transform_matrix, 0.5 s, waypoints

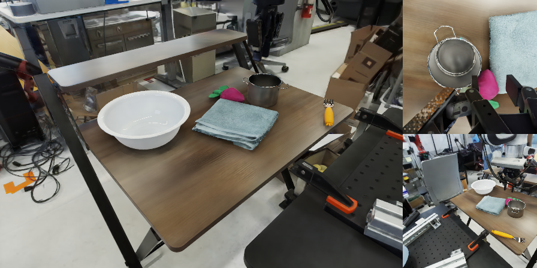R 607 -48 153, -3 4 -100, -22 97 5, 38. Camera 212 476 374, 62 -51 -59, -64 -77 -1
matrix: -0.975 -0.220 -0.026 0.607 -0.221 0.974 0.040 -0.048 0.017 0.045 -0.999 0.153; gripper: 0.038

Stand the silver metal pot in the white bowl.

matrix: -0.961 -0.275 -0.003 0.605 -0.275 0.961 0.006 -0.053 0.002 0.006 -1.000 0.128
